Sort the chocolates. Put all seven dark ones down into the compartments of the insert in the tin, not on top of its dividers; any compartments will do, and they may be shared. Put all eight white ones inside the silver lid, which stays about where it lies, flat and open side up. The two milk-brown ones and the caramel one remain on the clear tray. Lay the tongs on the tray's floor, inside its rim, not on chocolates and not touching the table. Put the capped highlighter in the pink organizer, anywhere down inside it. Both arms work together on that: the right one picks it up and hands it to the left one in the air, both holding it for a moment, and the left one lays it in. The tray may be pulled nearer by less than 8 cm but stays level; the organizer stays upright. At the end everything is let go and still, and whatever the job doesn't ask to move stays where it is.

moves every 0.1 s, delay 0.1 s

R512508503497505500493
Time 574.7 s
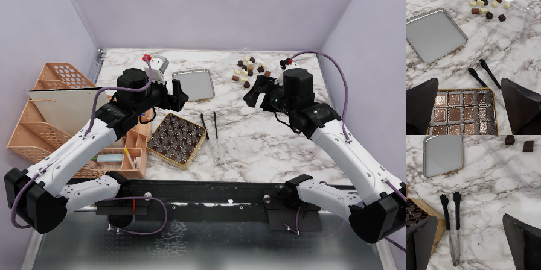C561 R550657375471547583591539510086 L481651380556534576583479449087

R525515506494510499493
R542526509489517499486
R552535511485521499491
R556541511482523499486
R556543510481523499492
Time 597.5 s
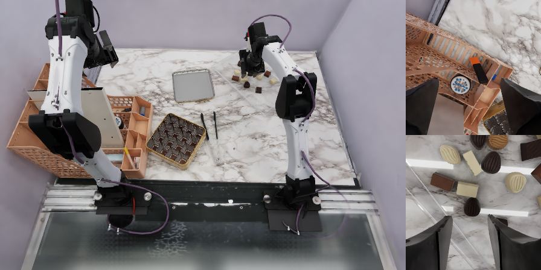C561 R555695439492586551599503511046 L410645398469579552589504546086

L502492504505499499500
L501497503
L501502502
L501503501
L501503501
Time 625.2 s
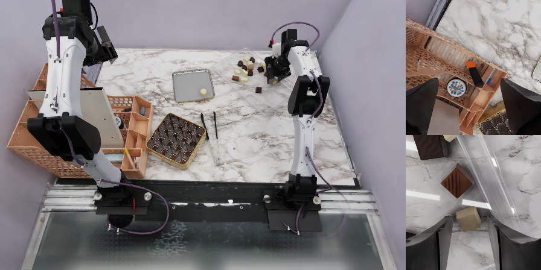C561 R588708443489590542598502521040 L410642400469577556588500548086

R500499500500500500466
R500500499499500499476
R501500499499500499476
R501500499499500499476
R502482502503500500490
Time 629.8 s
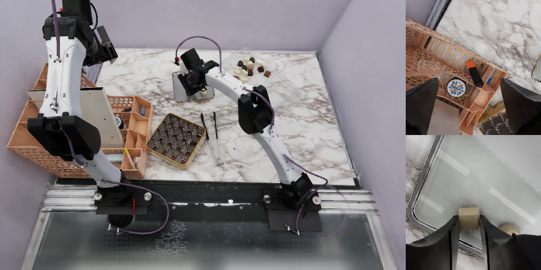C561 R488707424461579547579502561025 L410642400469577556588500548086

R500495500
R500495500
R500495500
R500497500
hold
hold
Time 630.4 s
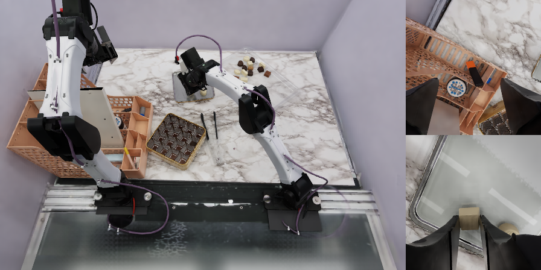C561 R488706424461579548579502561025 L410642400469577556588500548086

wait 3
R500501499499500499514
R500501499499500499514
R500501499499500499513
hold
R500504500
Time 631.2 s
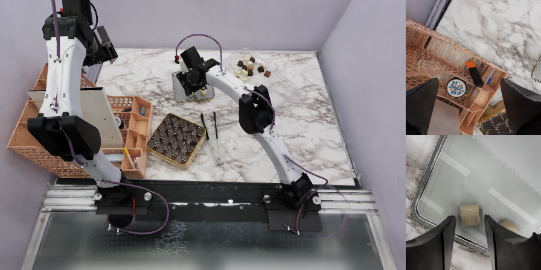C561 R488705424461579547579502561038 L410642400469577556588500548086

R500506500
R500506500
R499490501502500502500
R498475502504500503500
R503459503506501505500
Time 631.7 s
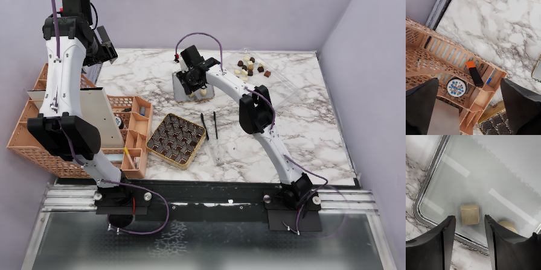C561 R488703424461579548579502561038 L410642400469577556588500548086

R508442504508503507500
R529439506506508506500
R548445510504513505500
R568462513500518503500
R580479514497522501500
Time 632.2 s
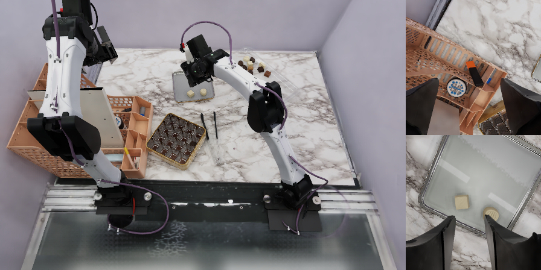C561 R495689425461575553583503556038 L410642400469577556588500548086

R583493512495523500500
R582498509495523500500
R579501506495522500505
R578502506495522500505
R577507506495522500500
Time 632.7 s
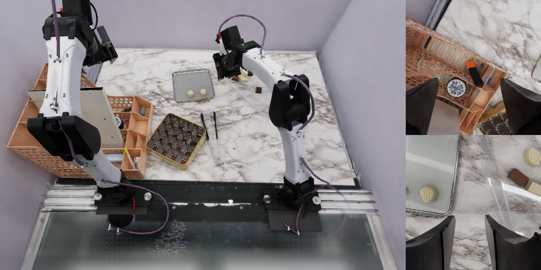C561 R528687429478580556595505531040 L410642400469577556588500548086

R578513505495522499500
R574518502494520499500
R568519502494519499500
R553513501496515500500
R541512499497512500500
